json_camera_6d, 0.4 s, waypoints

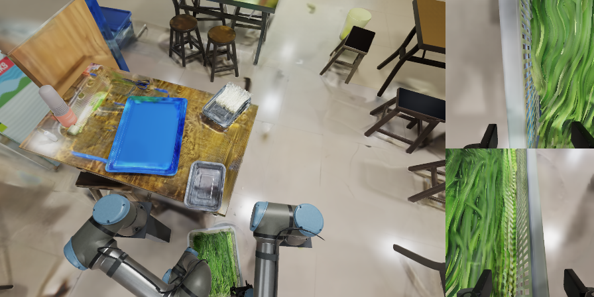R 110 857 1391, -8 -14 99, 99 -9 6, 74. L -186 884 1370, -2 47 88, 99 -9 7, 74. Camera 1755, 1 -47 -88
{"right": {"position": [0.110, 0.857, 1.391], "rotation": [-0.083, -0.986, -0.146, 0.994, -0.093, 0.064], "gripper": 0.074}, "left": {"position": [-0.186, 0.884, 1.370], "rotation": [-0.113, -0.880, 0.462, 0.994, -0.092, 0.068], "gripper": 0.074}}

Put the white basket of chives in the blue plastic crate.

{"right": {"position": [0.095, 0.753, 1.447], "rotation": [-0.111, -0.939, 0.326, 0.993, -0.095, 0.066], "gripper": 0.074}, "left": {"position": [-0.198, 0.782, 1.426], "rotation": [-0.107, -0.957, 0.271, 0.994, -0.093, 0.063], "gripper": 0.074}}
